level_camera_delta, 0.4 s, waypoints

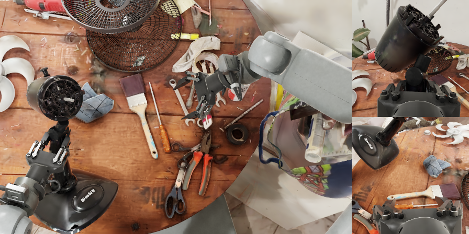R 8 1022 333, -67 72 -17, -24 0 97, 89. L -297 980 244, 20 44 87, 97 4 -24, 41. Camera 1202, 0 96 28, 100 0 0

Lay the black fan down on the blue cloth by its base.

R500500500500500500501 L498502499500499500459
